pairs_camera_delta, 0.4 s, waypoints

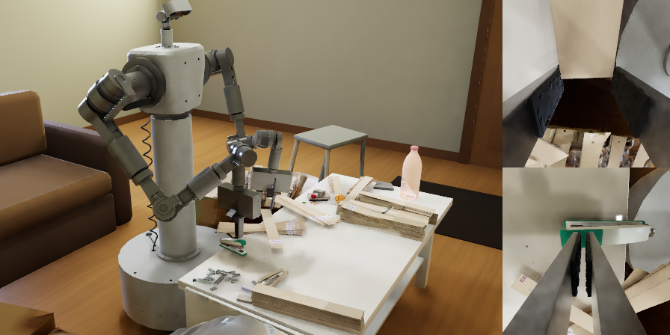R -44 238 1787, 0 94 34, -76 -22 61, 4. L 59 168 2098, -15 89 43, -98 -10 -15, 43. Camera 912, 0 -94 -34

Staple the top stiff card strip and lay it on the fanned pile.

R: position x=+0 y=+0 z=+0 rotation rx=+0.1 ry=-0.1 rz=+0.0 grip=-2 | L: position x=-23 y=+18 z=-51 rotation rx=+0.8 ry=+10.8 rz=-0.7 grip=-5
